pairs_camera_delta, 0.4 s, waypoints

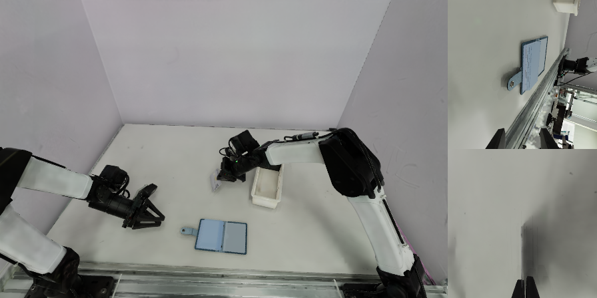R -16 107 834, -65 42 64, 76 40 51, 0. L -199 217 666, 87 42 25, 49 -64 -59, 30. Camera 664, 2 -76 -65

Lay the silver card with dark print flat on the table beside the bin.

R: position x=-15 y=+2 z=+1 rotation rx=-0.2 ry=-0.6 rz=+3.4 grip=-1 | L: position x=+0 y=+0 z=+0 grip=-1
